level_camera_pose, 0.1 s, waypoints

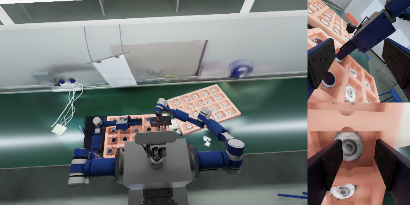R 47 1237 534, 12 99 7, 99 -12 4, 39. L -120 1139 536, 100 0 6, 4 -70 -71, 60. Camera 1285, -2 85 53, 100 2 0
R512809383512599507599488504039 L470785384600500506504430429060

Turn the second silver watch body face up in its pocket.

R510808383507600506600493504052 L470785384600499505503429429060
